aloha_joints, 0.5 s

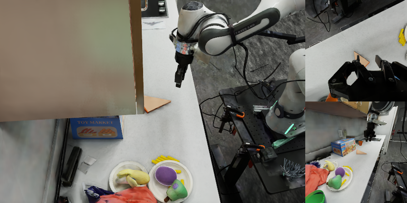R joints -11 -6 -7 -128 7 125 10, 497 -140 195, 7 9 -99, 53 84 12, 51. Camera 793 631 1064, -14 -61 -78, -98 21 1
[-0.193, -0.107, -0.123, -2.240, 0.115, 2.173, 0.183, 0.58]

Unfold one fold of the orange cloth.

[-0.231, 0.200, -0.151, -1.978, 0.247, 2.129, 0.202, 0.41]
